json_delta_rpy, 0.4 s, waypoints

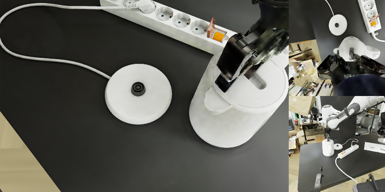R 701 318 175, 29 -5 -95, -95 12 -30, 49. Camera 940 382 539, -30 -32 -90, -73 68 0

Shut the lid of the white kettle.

{"arm": {"position": {"x": 3.1, "y": 6.9, "z": -10.9}, "rotation": {"roll": 1.5, "pitch": 5.1, "yaw": 1.3}}}
